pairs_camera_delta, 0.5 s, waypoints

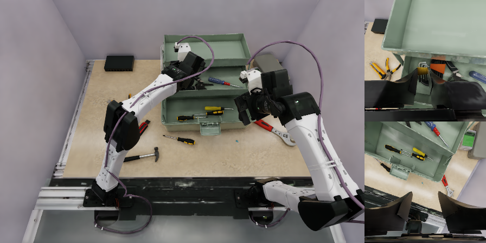R 249 -35 723, -18 -12 98, 90 -42 11, 72. L -20 -201 887, -20 -44 87, 98 -13 16, 30. Camera 864, 0 -48 -88

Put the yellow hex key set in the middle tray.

R: position x=+0 y=+0 z=+0 rotation rx=+0.1 ry=+0.0 rz=+0.0 grip=+1 | L: position x=-5 y=+5 z=+15 rotation rx=-1.7 ry=-0.5 rz=+1.2 grip=-30
